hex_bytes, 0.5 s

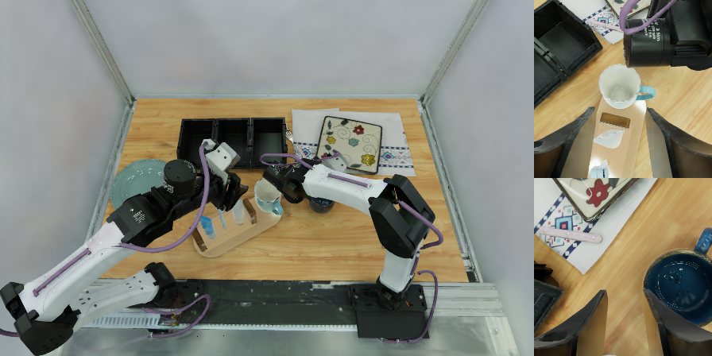R 129 842 483, 50 58 65, 61 29 -73, 29. L -77 664 377, 67 36 64, 69 0 -72, 44. Camera 952, -1 86 50, 100 1 0

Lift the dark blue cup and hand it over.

77B8C58FE73683E767A5F80E8098037F2811802762
